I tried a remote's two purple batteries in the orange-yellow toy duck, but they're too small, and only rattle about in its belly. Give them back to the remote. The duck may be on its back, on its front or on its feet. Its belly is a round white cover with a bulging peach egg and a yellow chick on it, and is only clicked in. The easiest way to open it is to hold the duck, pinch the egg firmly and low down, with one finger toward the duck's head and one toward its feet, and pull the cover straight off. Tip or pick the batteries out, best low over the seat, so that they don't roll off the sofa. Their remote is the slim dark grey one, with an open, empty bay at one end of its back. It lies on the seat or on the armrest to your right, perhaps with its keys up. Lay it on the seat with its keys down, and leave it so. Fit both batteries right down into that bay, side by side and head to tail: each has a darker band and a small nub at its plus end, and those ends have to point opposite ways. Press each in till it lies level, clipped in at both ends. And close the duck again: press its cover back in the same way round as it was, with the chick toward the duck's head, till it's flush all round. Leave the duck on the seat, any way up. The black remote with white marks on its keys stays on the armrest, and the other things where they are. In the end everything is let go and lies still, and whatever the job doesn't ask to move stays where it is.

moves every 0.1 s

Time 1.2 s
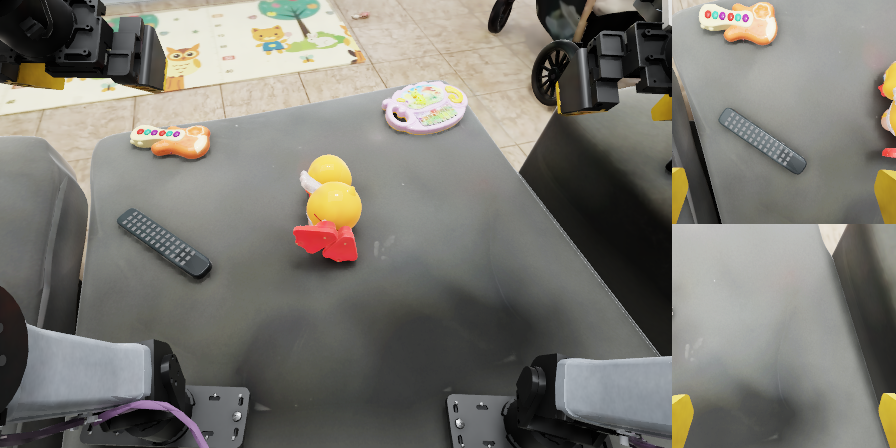C555 R578561335498590543600502499093 L441564340500588547600500499093

R488508505498501501500
R476516510495502502500
R467523514493502503500
R477519513494504502500
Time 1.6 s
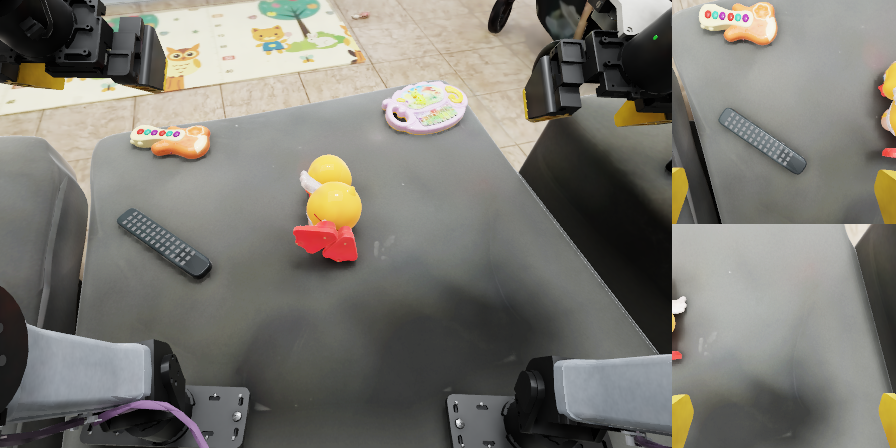C555 R570565337495592539600505502093 L441564340500588547600500499093

R479519514495507502500
R477519515495507502500
R469522517494506502500
R477519514495506502500
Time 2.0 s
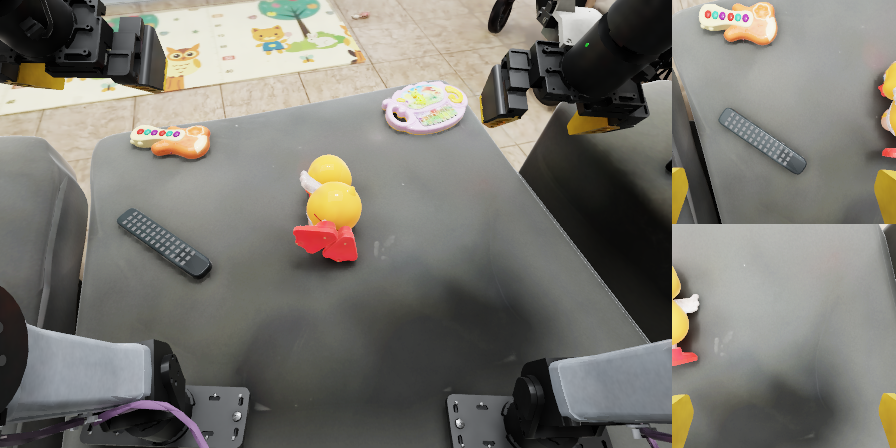C555 R560572341493595531600508499093 L441564340500588547600500499093

R477519514496507502500
R476520514496507502500
R468523517494506502500
R476520514495505501500
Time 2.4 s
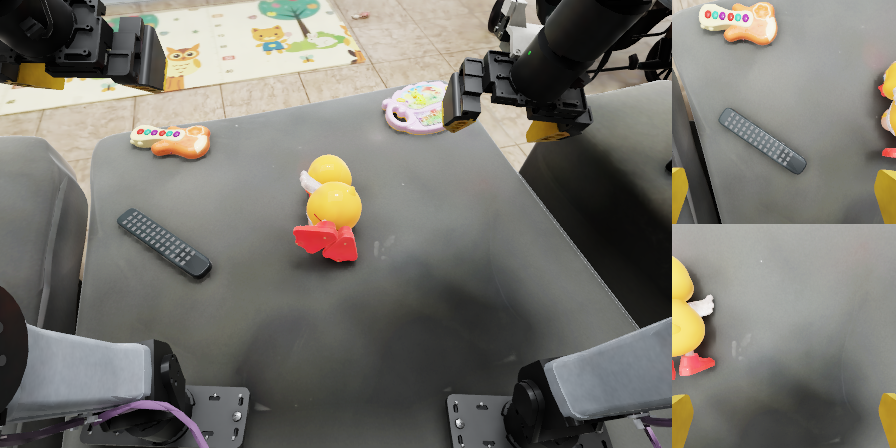C555 R552578345492596525599510496093 L441564340500588547600500499093

R476520514495506501500
R474517515496507502500
R467520517494506502500
R474515515496505502500
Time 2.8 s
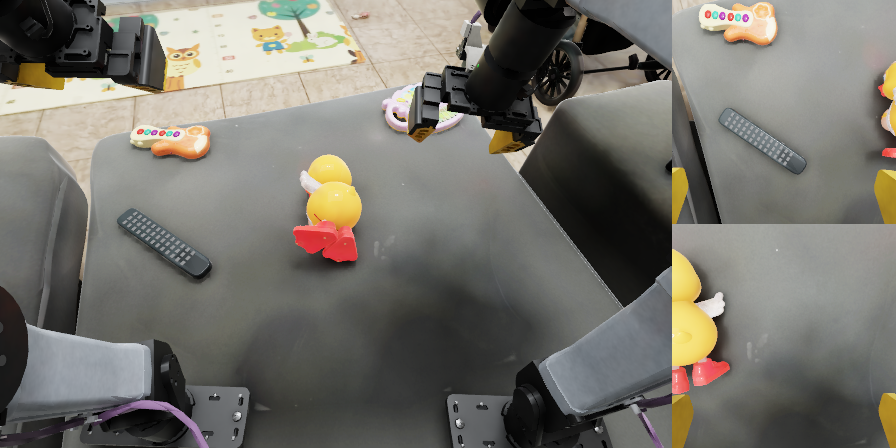C555 R544585348491598518599510492093 L441564340500588547600500499093

R473513516497505503500
R471511516497505504500
R463514519496505504500
R469513515496504504500
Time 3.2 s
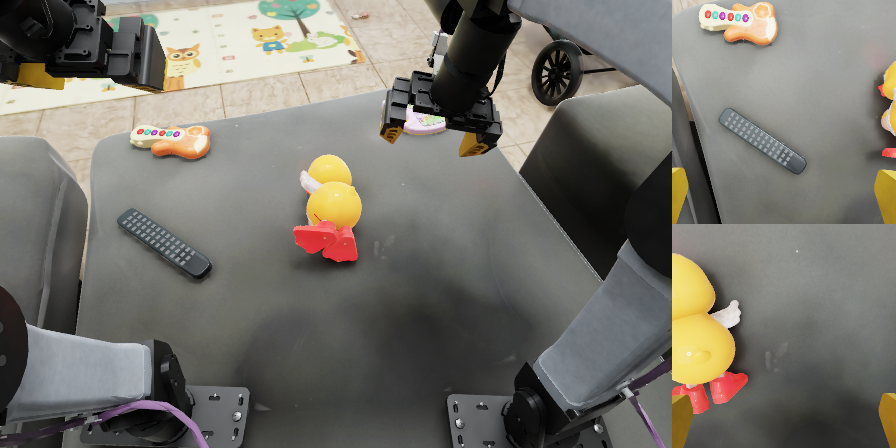C555 R535592353491599513599511487093 L441564340500588547600500499093

R468514513495504504500
R467514513495504505500
R461516516494504505500
R468515510494503504500
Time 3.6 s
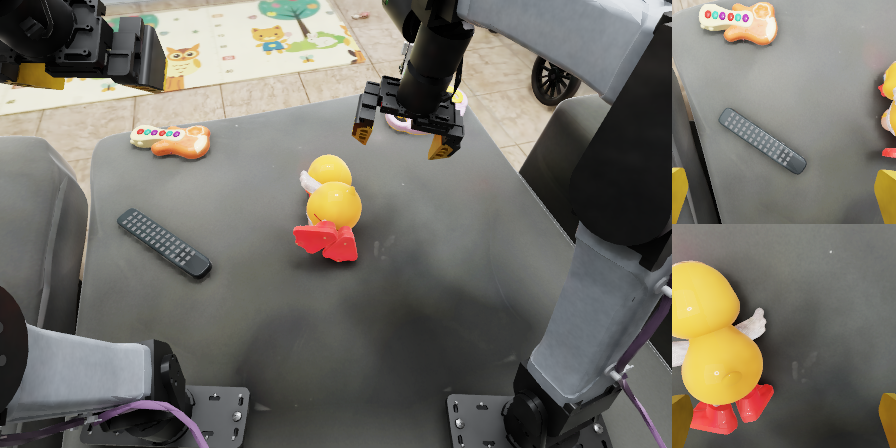C555 R526598358489599508598513484093 L441564340500588547600500499093

R468516509494503504500
R467516510493504505500
R463517512493504505500
R468516508493503504500
